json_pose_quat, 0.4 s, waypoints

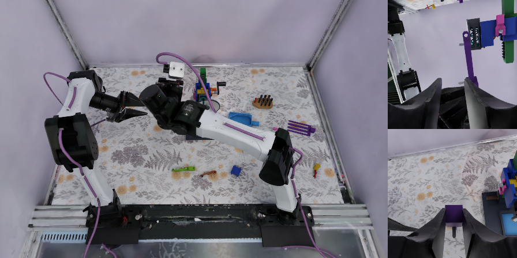R 343 104 306, 96 5 -27, -1 -98 -19, 21. L 322 197 232, 1 -84 -54, 99 -8 15, 30. Camera -192 20 958, 51 0 -86, -1 -100 0
{"right": {"position": [0.343, 0.104, 0.306], "rotation": [0.074, -0.795, 0.061, -0.598], "gripper": 0.021}, "left": {"position": [0.322, 0.197, 0.232], "rotation": [0.371, 0.669, 0.568, -0.304], "gripper": 0.030}}

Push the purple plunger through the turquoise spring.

{"right": {"position": [0.365, -0.006, 0.390], "rotation": [0.015, -0.789, 0.005, -0.614], "gripper": 0.012}, "left": {"position": [0.294, 0.212, 0.233], "rotation": [0.378, 0.810, 0.430, -0.130]}}
